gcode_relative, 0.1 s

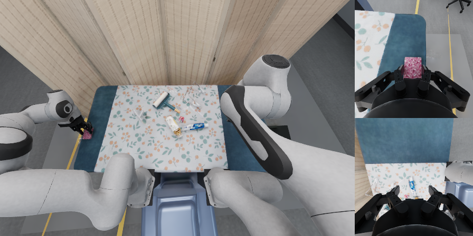R 335 -254 304, 1 1 -100, -100 4 -1, 85. L 307 676 33, -47 -3 -88, -7 100 1, 52. Camera 69 6 868, 38 1 -92, 0 -100 -1

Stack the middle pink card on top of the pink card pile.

T2 G91 G1 X0.1 Y-0.1 Z-2.1 A0.0 B0.0 C0.0 S29.7
